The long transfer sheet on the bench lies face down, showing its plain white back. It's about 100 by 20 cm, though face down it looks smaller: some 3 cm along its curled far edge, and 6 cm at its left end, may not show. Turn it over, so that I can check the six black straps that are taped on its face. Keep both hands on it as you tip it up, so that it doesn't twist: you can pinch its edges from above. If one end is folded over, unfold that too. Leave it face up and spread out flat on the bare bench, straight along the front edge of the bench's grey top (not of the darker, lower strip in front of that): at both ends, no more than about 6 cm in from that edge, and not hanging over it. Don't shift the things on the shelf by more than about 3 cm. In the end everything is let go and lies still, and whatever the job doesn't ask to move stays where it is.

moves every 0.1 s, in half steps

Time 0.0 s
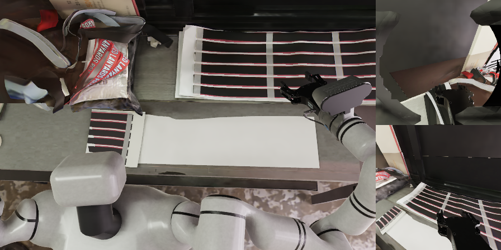C573 R554691333471558576593499537062e561681237 L346661361532556577592500462062e331656266

R501506488499496497488 L508508471498508506488
R501512477496492495488 L514516444495514514488
R503516471495490497492 L514524430493516517492
R502508482497494498500 L506516456497510512500
R502508482497494498500 L508516457497510512500
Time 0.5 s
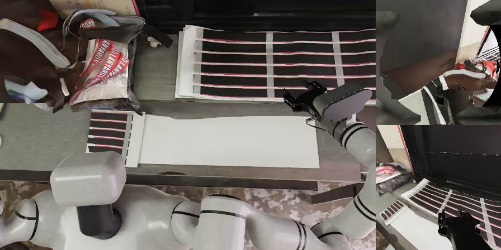C573 R554693329468561573590497543050e561680236 L349664349534561572588507452050e330657262

R501510477497490493500 L514518441495516514500
R505514472495490494500 L514524430493518517500
R502508482497496498500 L507516458495510511500
R502508482498496496500 L509516458497510512500
R501512474496490495500 L515520443497516515500
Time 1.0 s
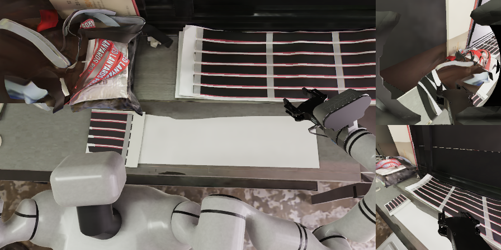C573 R555696323466564568587494550050e562679234 L353668336535567565579516441050e329657256

R503516471496490495500 L516526434494518515500e496494453
R504516469495490494500 L517534439496520517500e496498449
R503516468495488494500 L518538442496522519500
R504512473496490495500 L517532454498518513500
R502516472495490494500 L520538460499520512500
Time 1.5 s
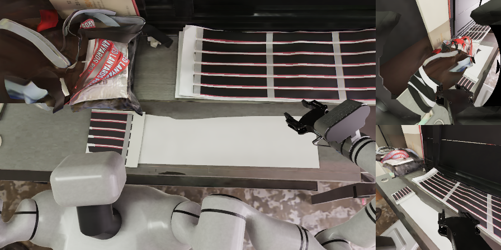C573 R555700316463569562581491558050e562678232 L358676322536574557563525427050e329659248

R502522470494488491500 L527548458500526514500e504516462
R501516477496492495500 L520538468499520512500e504504459
R503520478496492495500 L518542474500518510500
R504526473496488492500 L527552475501526513500
R502520479495492494500 L524540480500520507500
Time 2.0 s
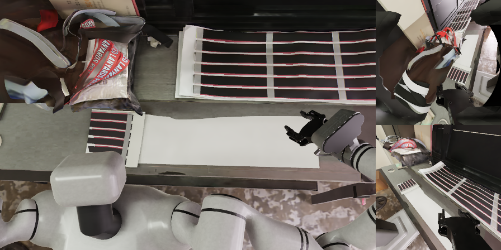C573 R556705310462573556574488566050e562677231 L364687314539578549543532416050e330664242

R502522482495492494500e502488487 L522540486503520507493e506518480
R503530478496486492500e501488484 L529554486505528511492e509524480
R504518483496492495500 L521540488502518508495
R502520487496494495500 L522540493503520507500
R502530482497488491500 L531554494506528509500
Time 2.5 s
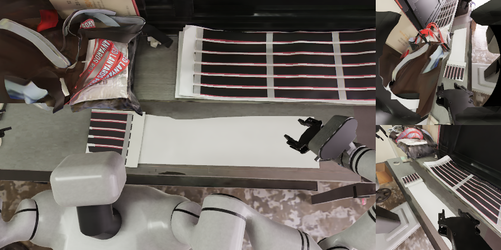C573 R556711306461577550566486573050e562675229 L370699311542580543521538410043e332669240

R500524486496492492500 L525540495504520505500
R499524487495492494494 L524540500504520505494e507522500
R501532484496488492494 L530556502504528508494e511528502
R501524488497492493500e498496489 L524540500504520505500
R500526490497492493500e498496489 L526538501505520506500
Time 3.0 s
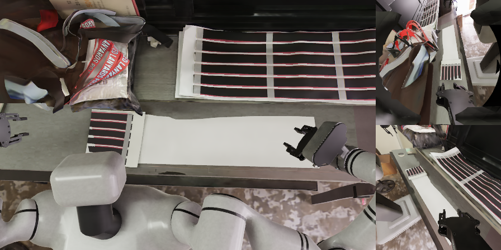C573 R556718302462581544559484579045e561676228 L376710311545581537500541409038e335677241

R502534489497488491500 L533552501506528509500
R501526491497494493500 L527538499504520505500
R499526494497494493495 L528536502505520506494
R501536491497488491495 L535552502508528510494
R502526494497492493500 L529536503505520506500
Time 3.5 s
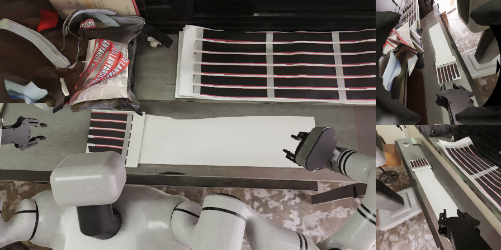C573 R557725299465585538550483585040e561677227 L384722310546583530477544414033e338684244

R499526497497492493500 L531534504505520506495
R499536497498488489500 L538550502508528510500
R498528496498492492500 L532536500505520506500
R498528496498492492494 L532534503506520509500
R501540496497488491494 L539546503508528513500
